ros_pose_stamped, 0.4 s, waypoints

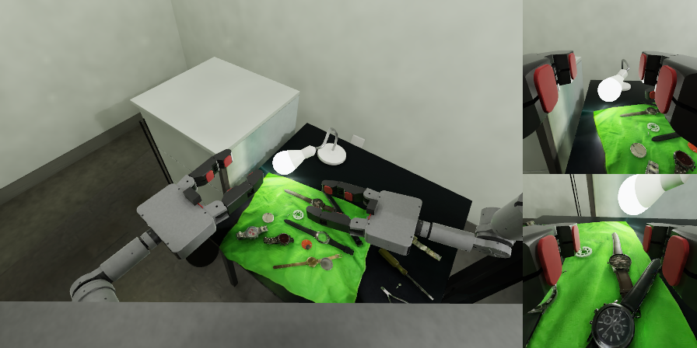R 613 -188 58, 51 81 -28, 84 -54 -1, 106. L 614 61 221, 74 -68 2, -68 -74 -1, 106. Base. Camera 136 0 760, 64 1 -77, 1 -100 -1
right_pose: {position: {x: 0.6126, y: -0.1879, z: 0.0580}, orientation: {x: -0.702, y: -0.381, z: -0.525, w: 0.295}}
right_gripper: {position: 0.1060}
left_pose: {position: {x: 0.6143, y: 0.0612, z: 0.2207}, orientation: {x: 0.651, y: -0.259, z: 0.666, w: 0.254}}
left_gripper: {position: 0.1060}
base: {forward: 0.0000, left: 0.0000, turn_left: 0.000}

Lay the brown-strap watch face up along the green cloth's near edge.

right_pose: {position: {x: 0.6160, y: -0.1916, z: 0.0521}, orientation: {x: -0.699, y: -0.381, z: -0.527, w: 0.296}}
right_gripper: {position: 0.1056}
left_pose: {position: {x: 0.6143, y: 0.0614, z: 0.2205}, orientation: {x: 0.651, y: -0.259, z: 0.666, w: 0.254}}
left_gripper: {position: 0.1058}
